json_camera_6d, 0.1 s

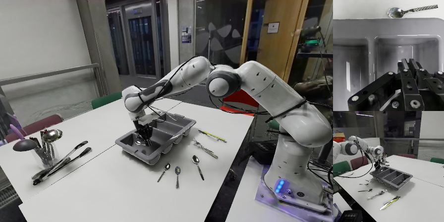R -105 193 946, 31 93 21, -61 36 -70, 8. Camera 689, -6 -91 -42
{"arm": {"position": [-0.105, 0.193, 0.946], "rotation": [0.724, -0.090, -0.684, -0.615, 0.365, -0.699], "gripper": 0.008}}

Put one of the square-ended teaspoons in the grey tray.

{"arm": {"position": [-0.107, 0.219, 0.962], "rotation": [0.732, -0.070, -0.678, -0.614, 0.362, -0.701], "gripper": 0.000}}
